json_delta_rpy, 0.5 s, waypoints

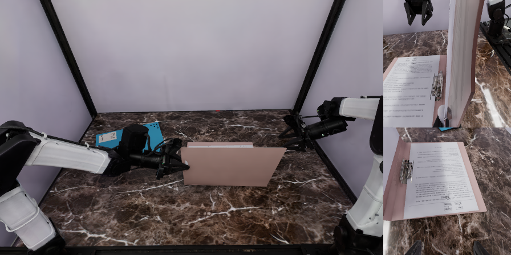R 361 -339 124, 16 79 -59, 99 -16 6, 54. L 233 34 145, 3 -95 -32, -100 -1 -7, 8. Camera -185 2 657, 77 1 -64, 0 -100 -2

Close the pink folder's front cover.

{"right": {"position": {"x": 2.0, "y": -13.4, "z": -4.0}, "rotation": {"roll": 2.5, "pitch": 3.0, "yaw": -0.8}, "grip": 0.57}, "left": {"position": {"x": 5.6, "y": 2.0, "z": 0.8}, "rotation": {"roll": 0.0, "pitch": 5.2, "yaw": -1.0}, "grip": 0.00}}
